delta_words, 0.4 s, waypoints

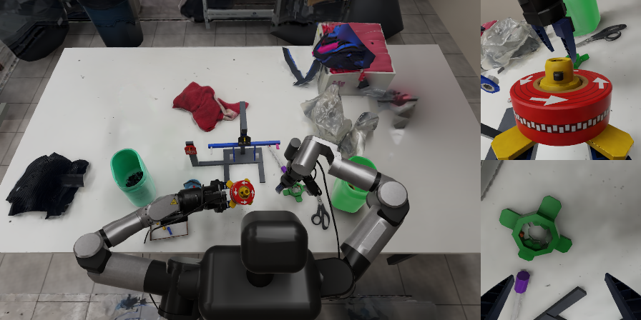R 183 1074 524, -7 99 10, -72 2 -70, 102. L -19 1033 461, 89 34 30, 15 41 -90, 44. Camera 1157, -1 86 51, 100 1 0

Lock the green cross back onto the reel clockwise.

R right 40 down 23 away 2 tipnear 6 cw 28 tipright 2 open 1 L right 0 close 24
